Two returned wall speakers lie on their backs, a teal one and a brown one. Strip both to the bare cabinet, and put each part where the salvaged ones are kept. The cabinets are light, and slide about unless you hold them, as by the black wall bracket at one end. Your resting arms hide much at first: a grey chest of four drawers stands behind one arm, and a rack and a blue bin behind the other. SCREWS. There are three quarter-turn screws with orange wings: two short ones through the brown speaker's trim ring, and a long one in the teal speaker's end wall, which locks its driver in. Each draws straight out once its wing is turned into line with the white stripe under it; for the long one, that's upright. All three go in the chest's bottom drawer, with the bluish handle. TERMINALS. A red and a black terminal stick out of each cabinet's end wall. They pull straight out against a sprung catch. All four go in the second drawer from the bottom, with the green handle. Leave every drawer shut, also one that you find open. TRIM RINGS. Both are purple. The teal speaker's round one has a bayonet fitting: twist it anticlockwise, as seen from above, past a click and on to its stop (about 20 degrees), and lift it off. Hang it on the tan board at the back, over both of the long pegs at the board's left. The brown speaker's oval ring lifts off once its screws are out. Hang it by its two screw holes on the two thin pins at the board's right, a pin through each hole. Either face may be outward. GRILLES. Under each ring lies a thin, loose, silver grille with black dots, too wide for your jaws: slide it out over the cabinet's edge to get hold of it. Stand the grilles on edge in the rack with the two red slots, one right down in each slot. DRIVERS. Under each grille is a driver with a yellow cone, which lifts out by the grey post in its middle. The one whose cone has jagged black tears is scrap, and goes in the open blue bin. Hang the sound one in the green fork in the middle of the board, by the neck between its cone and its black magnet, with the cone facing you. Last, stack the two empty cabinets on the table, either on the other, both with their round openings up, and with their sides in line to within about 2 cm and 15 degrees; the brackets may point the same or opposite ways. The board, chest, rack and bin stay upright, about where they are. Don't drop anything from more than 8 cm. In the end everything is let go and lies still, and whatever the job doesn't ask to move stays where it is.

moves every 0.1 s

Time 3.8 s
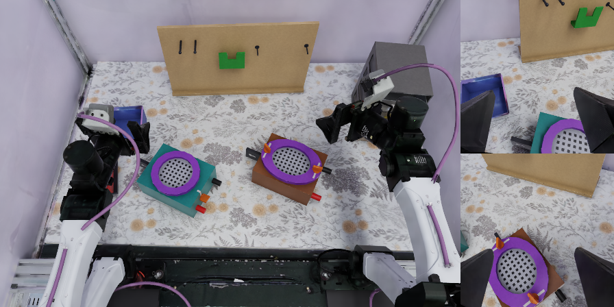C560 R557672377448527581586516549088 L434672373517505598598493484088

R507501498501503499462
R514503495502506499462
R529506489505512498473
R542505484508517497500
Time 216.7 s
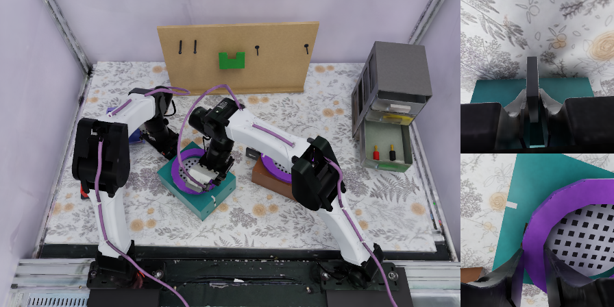C560 R483722354474589462410491542022 L449737379502600496566502575010

R503496499498500496490 L495500519506496501491
R503496498498500497490 L494500520506496501491
R503496497499499497490 L493500521506496501491
R504497496499498497490 L493500522507496501491
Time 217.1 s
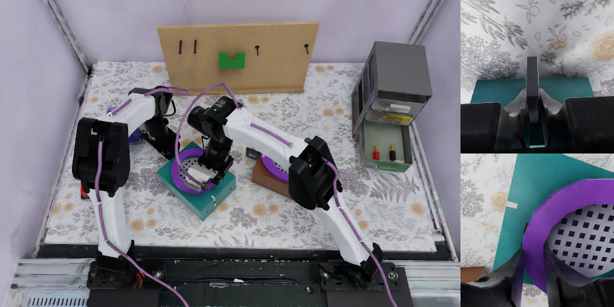C560 R483721354475589461410493542022 L449737379502600496566502575010

R505497495499498497490 L493500521507496501491
R506497494499497497490 L493500521507496501491
R507497493499496497490 L493500521507496501491
R508497492499495497490 L493500521507496501491
R508497491499495497490 L493500521507496501491
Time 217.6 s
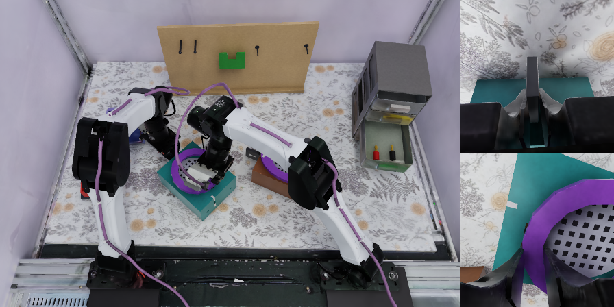C560 R483721354476589461409493542021 L449737379502600496566502575010

R509497490499494497490 L493500521507496501491
R509497490499494497490 L493500521507496501491
R509497490499494496490 L493500521507496501491
R509497491499495496490 L493500521507496501491
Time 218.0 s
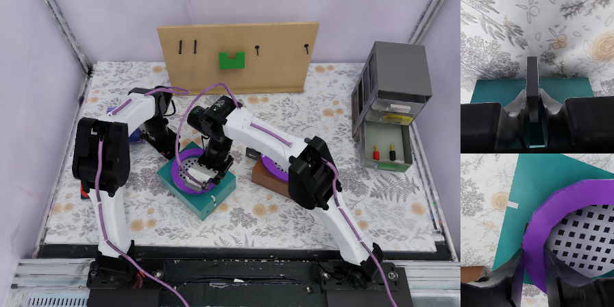C560 R483721354476589461409493541021 L449737379502600496566502575010

R509497491499495496490 L493500521507496501491
R509497491499496496490 L493500521507496501491
R509497491499496496490 L493500522507496501491
R509497491499497496490 L493500521507496501491
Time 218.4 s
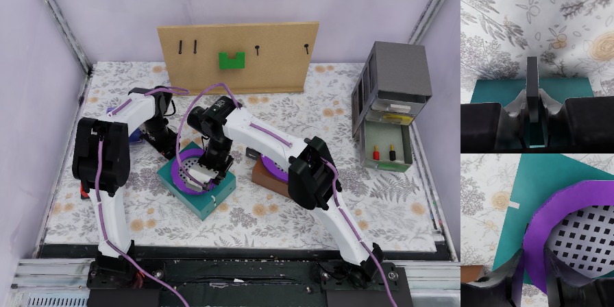C560 R483721354477589461408493539021 L449737379502600496566502575010

R508497492498498496490 L493500521507496501491
R508497492498499496490 L493500521507496501491
R508497492498499497490 L493500522507496501491
R508497492497500497490 L493500522507496501491
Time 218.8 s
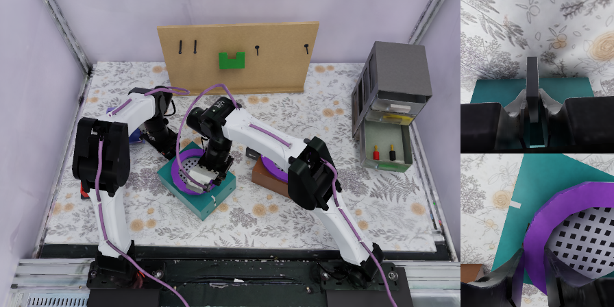C560 R483721354478590461407493537021 L449737379502600495566502575010

R508497492497500497490 L493500522507496502491
R508497492497500497490 L493500522507496501491
R508497492497500497490 L493500522508496501491
R508497492497500497490 L493500522508496501491
R508497492497500497490 L493500522508496501491
R500500500500500500490 L500500500500500500491
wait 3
L499500503
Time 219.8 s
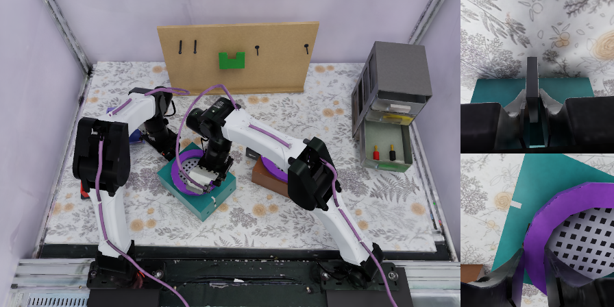C560 R483721353479590461407494537021 L449737378502600494566503575011

R500500502 L499500503
R500500503 L499500504
R501500501500502500490 L498500505
R502500499500502499490 L497500506
R504500497499503498490 L496500507
R505499495499504497490 L495500508
R506499494499505497490 L493500510
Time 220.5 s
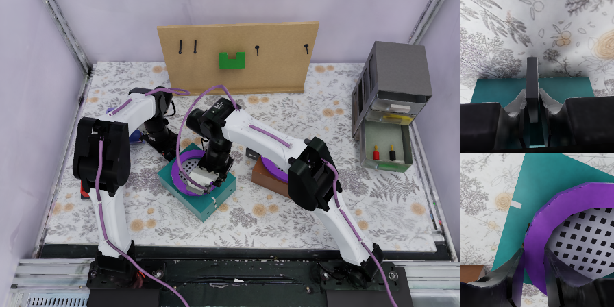C560 R483721353478590461407494537021 L449737378503600493566503575011

R507499493498505496490 L492500511
R507499494498504496490 L491500513503499501491
R507499495498501496490 L491500513504499501491
R507499494498500496490 L491500513504499502491
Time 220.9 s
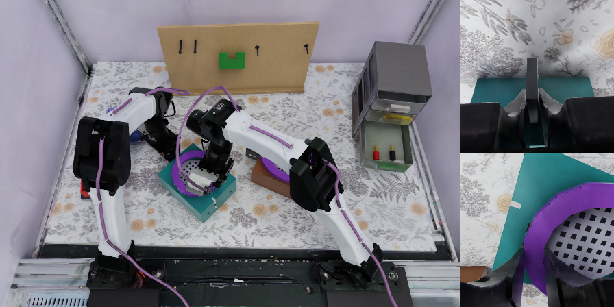C560 R483721352478590461408494537021 L450737377503600492567504574011

R507499494498499496490 L491500514504499502491
R508499493498497496490 L491500514504499502491
R508499493498496496490 L491500514504499502491
R508499493498495496490 L491500514504499502491
R509499492498494495490 L491500513504499502491
R509499493498495495490 L491500513504499502491
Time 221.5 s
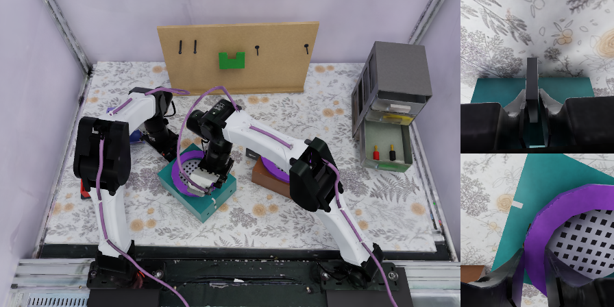C560 R483721352479590461407493535021 L450737377503600491567504574011

R509499493498496495490 L491500513504499502491
R509499493497497495490 L491500514504499502491
R508499493497497495490 L491499514504499502491
R508499493497497495490 L491500514504499502491
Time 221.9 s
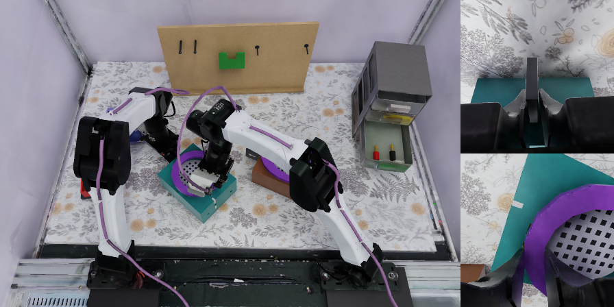C560 R483721352479590461406493534021 L450737377504599490567504574011

R508500493497498495490 L490499515505499502491
R508501493497498495490 L491499515506499503491
R509502493497498496490 L491499515506499503491
R509502493497499496490 L491499515506499503491
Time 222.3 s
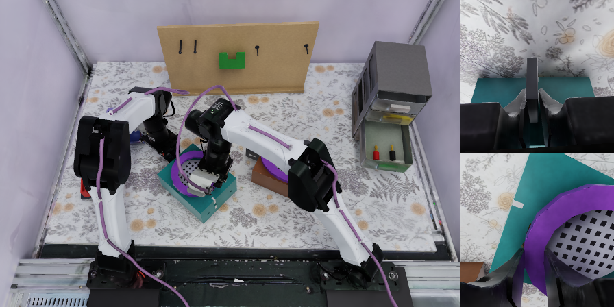C560 R483721352481590461406494532021 L450737377505599490567505574011

R509502493497500496490 L491499514506499503491
R509502493496500496490 L491499514506499503491
R509502493496501496490 L491499514506499503491
R509502493496501496490 L491499514506499503491
R509502492496501496514 L491499513506499503491
R510502492496502496509 L491499514506499503491
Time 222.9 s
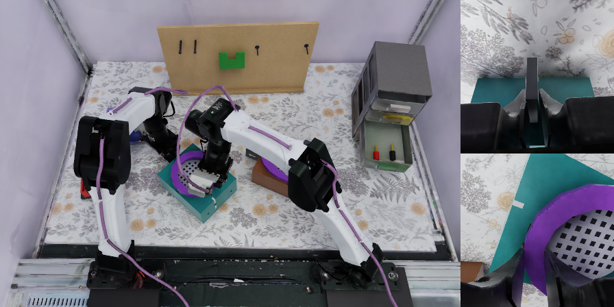C560 R484721351481590461405494532026 L450737377505599490567504574011

R510502492496502496508 L491499514506499503491
R508502494498503497500 L491499513505498503491
R506501498499504499500 L492499512505498503491
R507499499500504498500 L492499512505498503491
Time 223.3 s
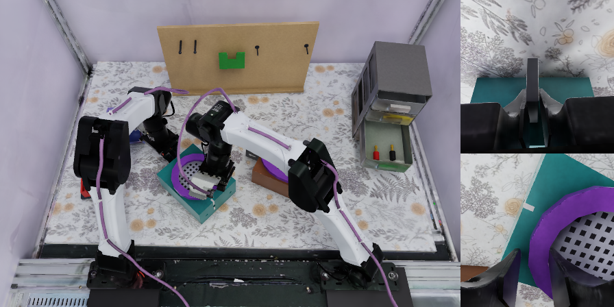C560 R484722350482590459405496531031 L450737377505599490568504574011

R507499499500505498500 L492499512505498504491
R508499499499505497500 L492499512505498503491
R508500498499505497500 L492499512505498503491
R508500499499505497500 L492499512505498503491
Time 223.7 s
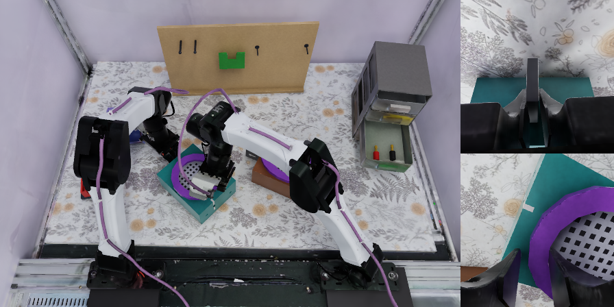C560 R484722349482589459405495532031 L450737377505599490568504574011

R508499499499505497500 L492499512505498503491
R508499499499505497500 L492499512505498503491
R508499499499504497500 L492499512505498503491
R508499499499504497500 L492499512505498503491
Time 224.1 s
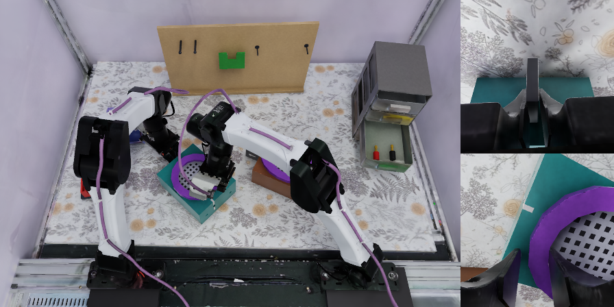C560 R484722349481589460406494532031 L450737377505599490568504574011

R508499499499504496500 L492499512505498503491
R508499499499504496500 L492499512505498503491
R508499499499504496500 L492499512505498503491
R508499500499503496500 L492499512505498503491
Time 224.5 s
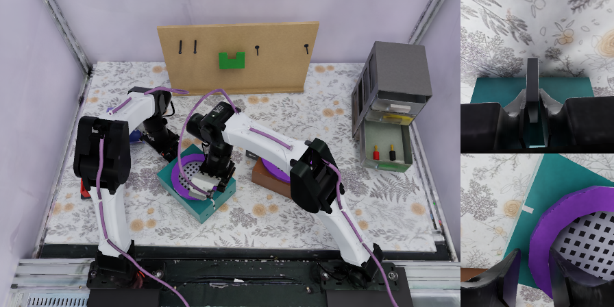C560 R484722349481589459406495533031 L450737377505599490568504574011

R508499500499503497500 L492499512505498503491
R508499500499503497500 L492499512505498504491
R508500500499503497500 L492499512505498504491
R506500500500504497500 L493499511504498503491
R504500501500505498500 L494499510504499502491
R502499502500505498500 L495500508503499502491
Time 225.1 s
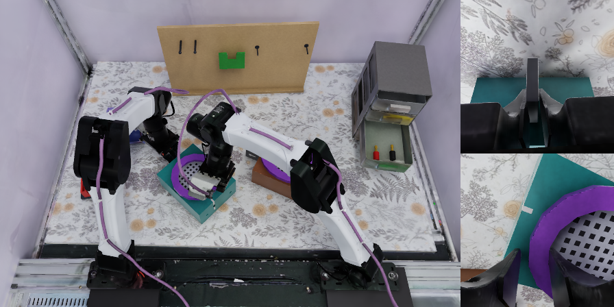C560 R484722349480589459406495534031 L450737377505599490568504574011

R500499503500506499500 L496500507
R499500503501506499500 L497500506502499501491
R497499504501506500500 L498500504501500500491
R495500505502506501500 L498500504
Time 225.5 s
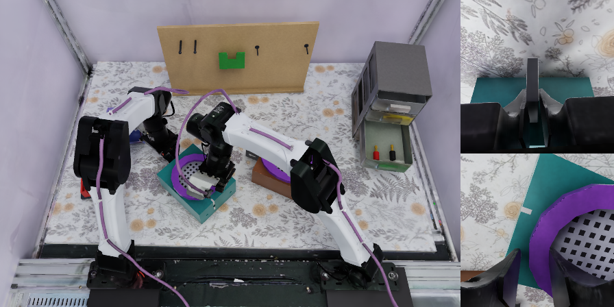C560 R484722349480589459407496538031 L450737377505599490568504574011

R494500506502506501500 L497501505
R494500506502505502500 L498501506
R494500506502504502500 L498501506
R494500506502503502469 L498500506
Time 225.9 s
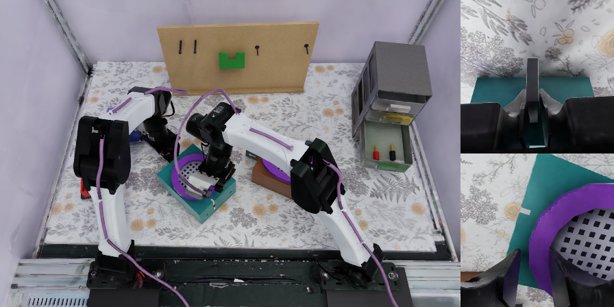C560 R484721349479589460408496540026 L450737377505599490568504574011

R494500506503503502469 L498501506
R498500504502503500479 L498501506
R499500504502503500480 L498501506
R499500504502503500480 L497500506
R499500504 L498501505
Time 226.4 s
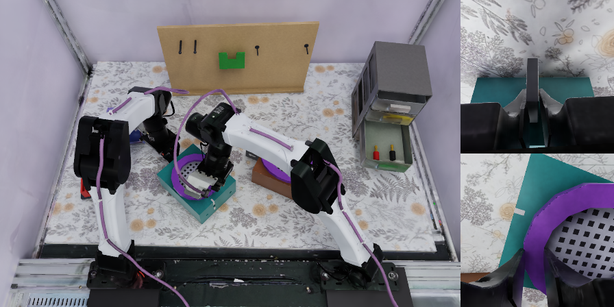C560 R483721349477589461409495540020 L450737377505599490568504573011

R499500505 L498501505
R500499505501501500490 L498501505
R500499506 L498500505
R500498506501499500490 L498500505
R500498506 L497501505
R500498506501498500490 L497501505
R500498506 L498501505
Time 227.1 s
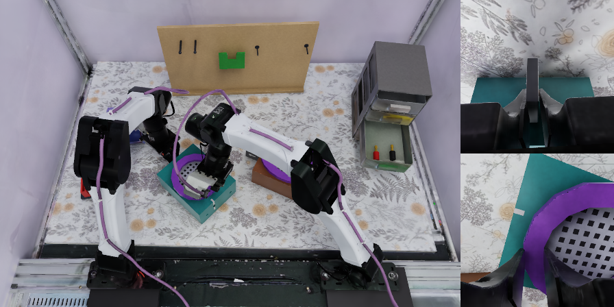C560 R483721349477589461409495541020 L450737377505599490568504573011

R500498505 L498501505
R500498505 L498501505
R500498505 L498500505
R500498505 L497501505
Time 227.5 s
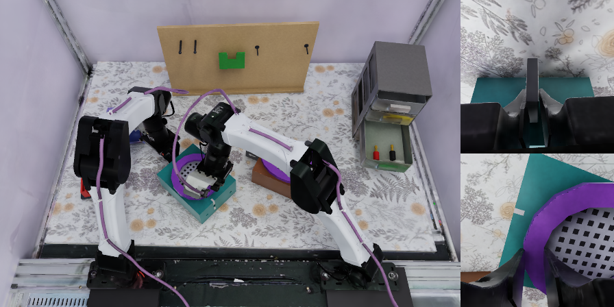C560 R483721350478589461409495540020 L450737377506599490568504574011

R499499505 L497500505
R499499504 L497500505
R499500504 L497500505
R499500503 L497500505
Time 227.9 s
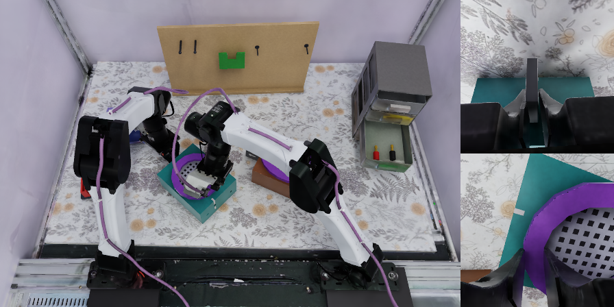C560 R483721350479590461408496540020 L450737377506599489567504574011

R499500503 L497500505
R498500503 L497500506
R498500503 L497500506
R498500503 L497500506
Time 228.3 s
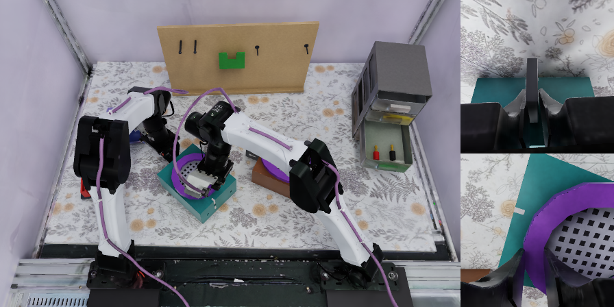C560 R483721350479590461408496539020 L450737377506599489567504574011

R498500502 L497500506
R498500502 L497500506
R498500502 L497500506
R498500502 L497500506
R498500502 L497500506
R498500503 L498500505
R498500503501499501490 L498500504
R498500504 L499500503502501501491
R498500505 L499500502502502501491
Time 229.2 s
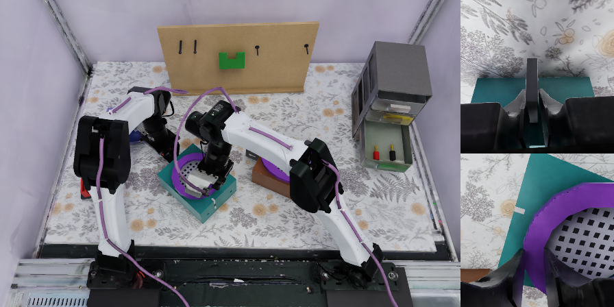C560 R483721350479589460408495538020 L450737377506599489567504574011

R497500505501498501490 L499500501502502501491
R497501505 L500500500502503501491
R497501506 L500500500502502501491
R497502506 L500500500502502501491
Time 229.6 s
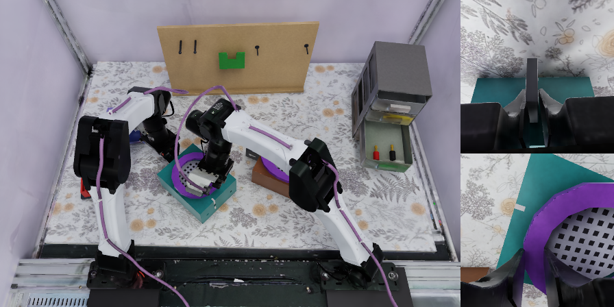C560 R484720351479589459407495537020 L450737377506599489567504574011

R496502505 L500500500502502501491
R496503505 L500500500502502501491
R496503505 L500500500502502501491
R496504505 L500500500502502501491
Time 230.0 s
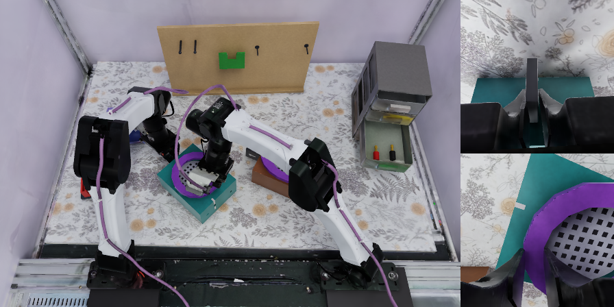C560 R484720351479589459407495537020 L450737377506599489568504574011

R497504505 L500500500502502501491
R497504504 L500500500502502501491
R497504504 L500500500502502501491
R497504504 L500500500502502501491
R497504504 L500500500502502501491
R497503504 L500500500502502501491
R497503504 L500500500502502501491
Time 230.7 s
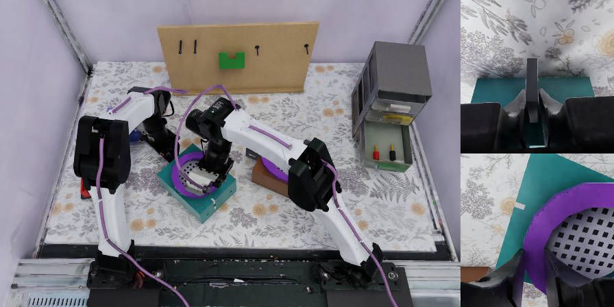C560 R483720351479589459407496537020 L450737377506599489568504574011

R497502504 L500500500502502501491
R497501503 L500500500502502501491
R497500503 L500500500502502501491
R497499502 L500500500502502501491
R497499502 L500500500502502501491
R497499502 L500500500502502502491
R498499501 L500500500502502502491
R498499501 L500500500502502501491
R498499501 L500500500502502501491
L500500500502502501491
L500500500502502501491
L500500500502502501491
L500500500502502501491
L500500500502502502491
L500500500502502501491
L500500500502502501491
L500500500502502501491
L500500500502502501491
R498499499 L500500500502502501491
R498499499 L500500500502502501491
R498499498 L500500500502502501491
R498499498 L500500500502502501491
R498499498 L500500500502502501491
R498498498 L500500500502502501491
R498497498 L500500500502502501491
R498495498 L500500500502502502491
R498494498 L500500500502502501491
R498491498 L500500500502502501491
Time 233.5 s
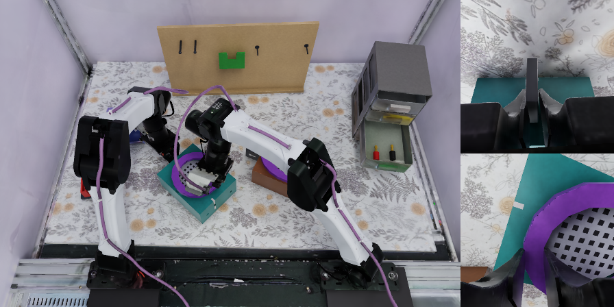C560 R483721351480589460407496537020 L450737377506599489568504574011

R498489498 L500500500502502501491
R498487498 L500500500502502502491
R499485498 L500500499502502502491
R499486498
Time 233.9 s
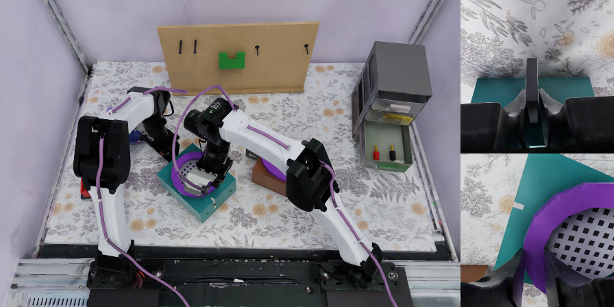C560 R483720351481590460407496537020 L449737377506599490567504574011

R499486498
R500488497
R500491497
R500492497 L501500498501502501491
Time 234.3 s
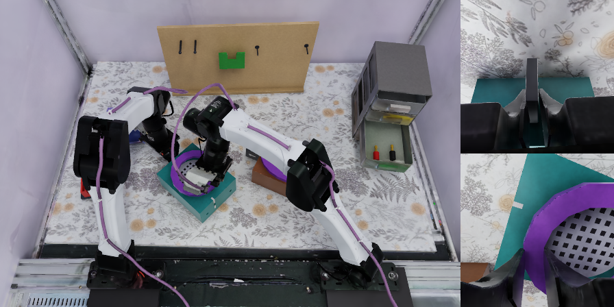C560 R483719352481590461407496538020 L449737377506599490567503574011

R500492497 L501500498501502501491
R500492497 L501500498501502501491
R500493497 L501500498501502501491
R500494497 L501500498501502501491
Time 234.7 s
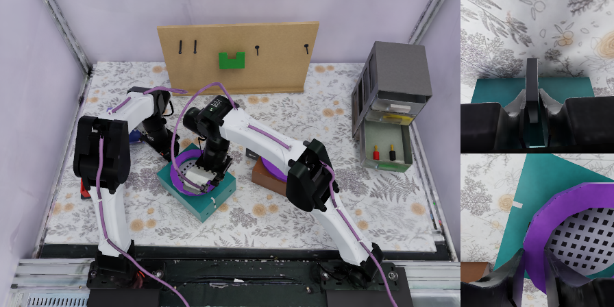C560 R483718352480590461407496538020 L449737377506599490567503574011

R500496497 L501500498501502501491
R500496498 L501500498501503501491
R500497498 L501500498501502501491
R500497498 L501500498501502501491
R500497498 L501500498501503501491
R500497498 L501500498501503501491
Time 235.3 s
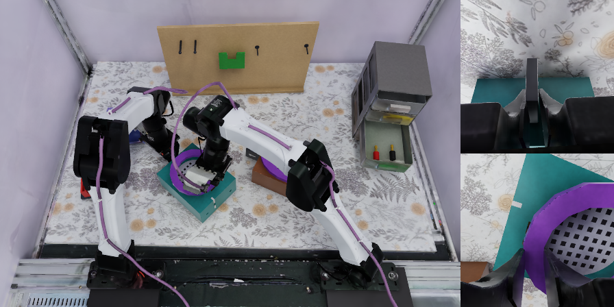C560 R483718352480590461407495537020 L449737377506599490567503574011

R500497498 L501500498501502501491
R500497498 L501500498501502501491
R500498498 L501500498501502501491
R500498497 L501500498501503501491
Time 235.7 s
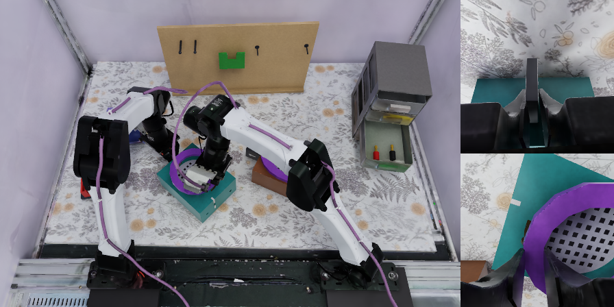C560 R482718352479590462407494537020 L449737377506599490567503574011

R500498496 L501500498501502501491
R501499496 L501500498501502501491
R501500497 L501500498501502501491
R501501497 L501500498501502501491
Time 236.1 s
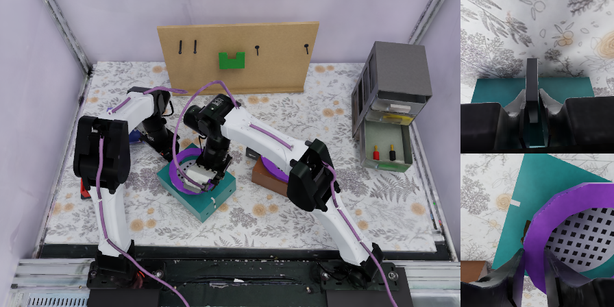C560 R482717352478590461407493537020 L449737377506599490567503574011

R501502497 L501500498501502501491
R502502498 L501500498501502501491
R502502498 L501500498501502501491
R502502498 L501500498501503501529
R502502498 L501500498501502501529
R502502498 L502499498501502501526
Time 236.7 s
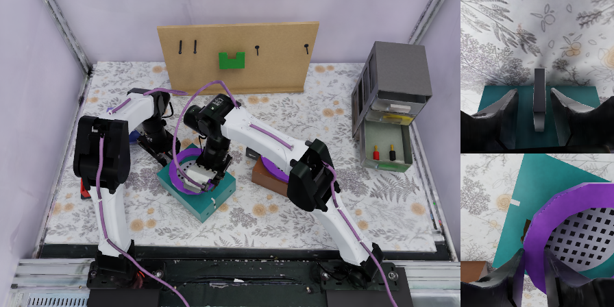C560 R482717352478590461407494537020 L446739377500600490568507573037

R501502498 L511495500501502496500
R501502499 L514493502502501494500
R501502499 L514493502501501493500
R501502500 L513493501501500494500
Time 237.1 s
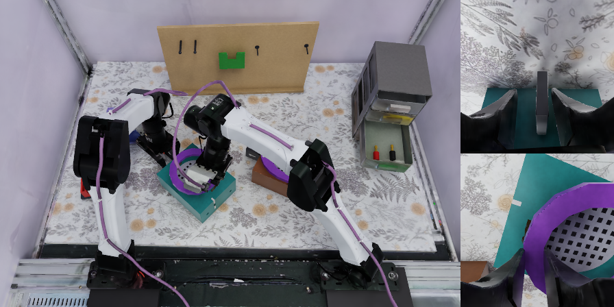C560 R483717352479590461407494537020 L446739377500600490568507573038

R500502500 L510481498499500495500
R500502500 L506470495498500497500
R500502500 L503450497499501498500
R500502500 L500435498501501500500
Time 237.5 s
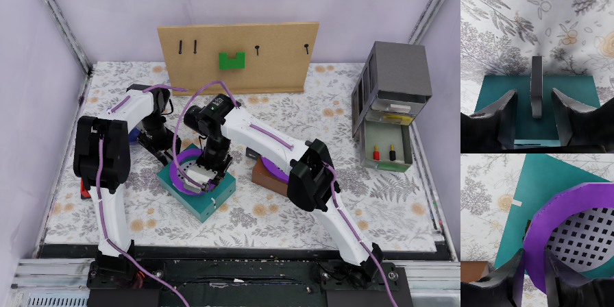C560 R483717352479590461407494537020 L448733377503599489568506573038

R499496501501503502490 L491433498509505503540
R498490501503507505490 L483437496516509506540
R498482503504510507490 L470448485524515511532
R494472506507512511490 L458459479530519516500
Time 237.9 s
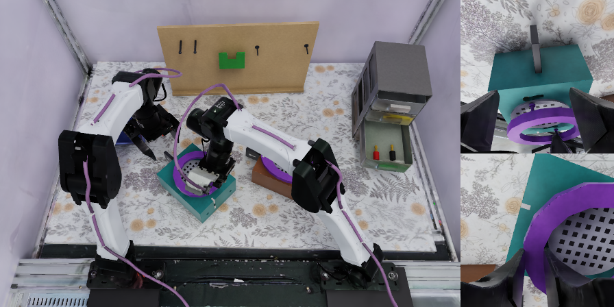C560 R485717350478589461409495542020 L444716375500600505574497567079

R488469518513513514490 L450466474534522519500
R485474527516514515490 L448466481539524520500
R480482545521516516490 L448465487542525520500
R477487561527517517490 L447466489542525520500
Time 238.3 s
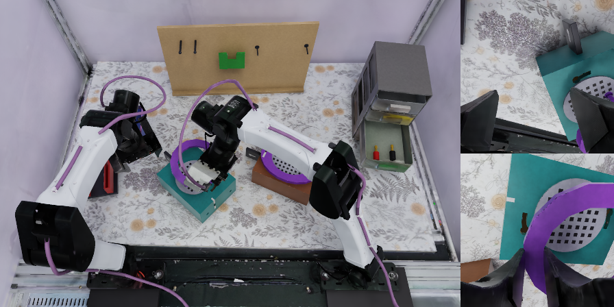C560 R483710353463589474416480550020 L432707362491592539589490545080

R476489574532519518490 L449467490541525520500
R476486579535520519490 L452466490540525520500
R475479581537520520490 L460469493535522518500
R473473581538520521490 L468472495531521516500
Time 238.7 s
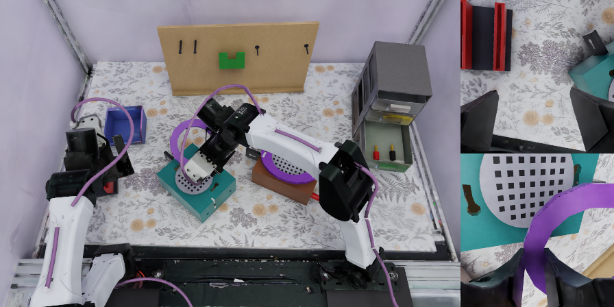C560 R479712368451587500427459554020 L416699353486570570596492526080

R474469582538521522490 L478479500523516513500
R475467581538521522490 L483484503517512510500
R477464581538522522490 L493490507510509507500
R478461581539522523490 L497491510508507504500
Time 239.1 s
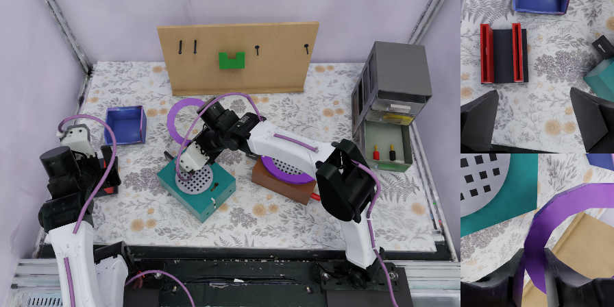C560 R473711384442576529441436550020 L411696350487559580598498518080

R479462581539522523490 L500491510506505503500
R482469580538523522490 L499492510506503502500
R484477580537524521490 L498492509505501502500
R488482578536524521490 L498492509505501501500
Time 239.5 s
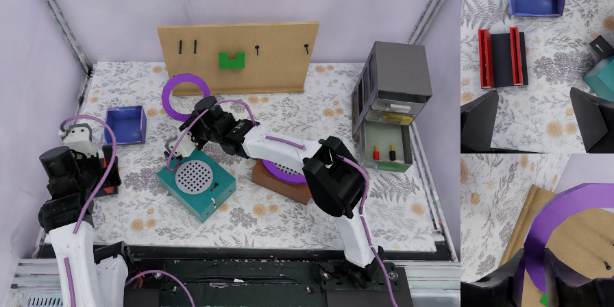C560 R467707401438554556460416536020 L411695351489557581599499515080

R490480576537524521490 L498494507505501501500
R490471576538524522490 L498496505503500501500
R490460571537522522490 L498498503
R492453563536520522490
